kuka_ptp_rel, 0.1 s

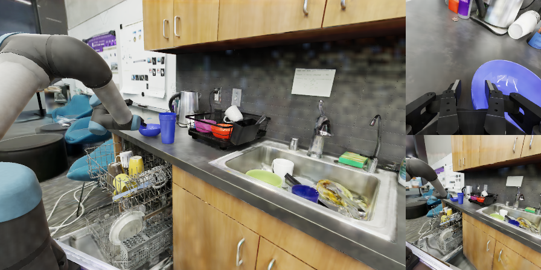R joints -158 -38 79 -179 -122 10, 793 321 743, 78 -26 -57, -16 -96 22, 36. Camera -139 -396 1021, 90 32 -28, 35 -94 4

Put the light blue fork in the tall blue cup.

PTP_REL {A1 0.96, A2 -3.11, A3 2.58, A4 1.14, A5 -0.74, A6 0.98}
GRIP(36.4)
